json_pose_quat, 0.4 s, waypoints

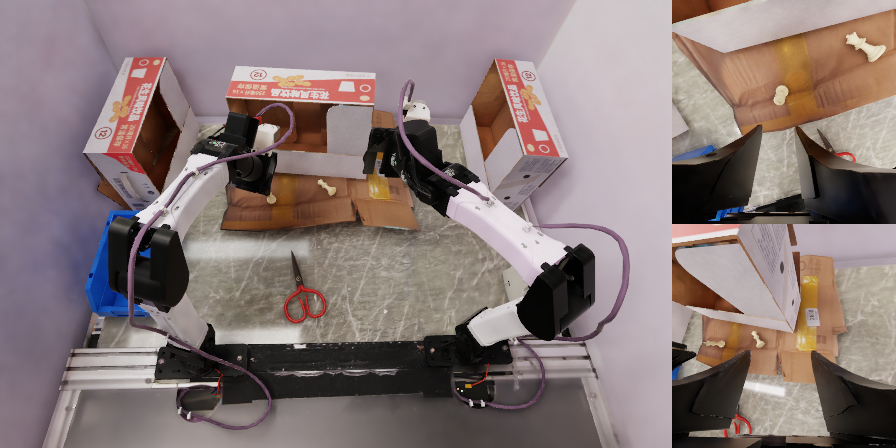R 383 -117 259, 87 17 -45, 9 -98 -20, 83. L 377 177 159, 49 -20 -85, -35 -94 2, 45. Camera -191 45 943, 50 -6 -86, -5 -100 4
{"right": {"position": [0.383, -0.117, 0.259], "rotation": [0.109, -0.852, 0.012, -0.512], "gripper": 0.083}, "left": {"position": [0.377, 0.177, 0.159], "rotation": [0.057, 0.947, -0.171, 0.267], "gripper": 0.045}}

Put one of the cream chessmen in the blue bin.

{"right": {"position": [0.384, -0.117, 0.259]}, "left": {"position": [0.389, 0.173, 0.160], "rotation": [0.054, 0.943, -0.167, 0.283]}}
